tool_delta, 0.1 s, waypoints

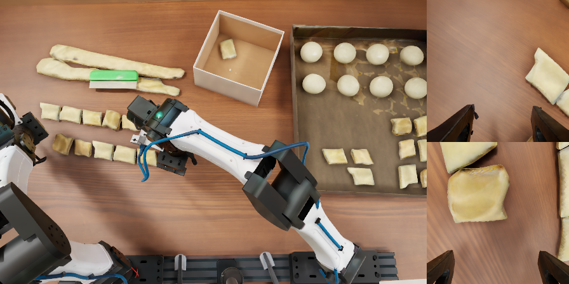R -84 868 230, 1 100 -1, 33 0 94, 67. L -469 838 290, -37 78 50, 80 0 60, 45. Camera 919, -1 96 29, 100 1 0

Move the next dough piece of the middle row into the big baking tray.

R522491498499501501501 L500501500501500500501
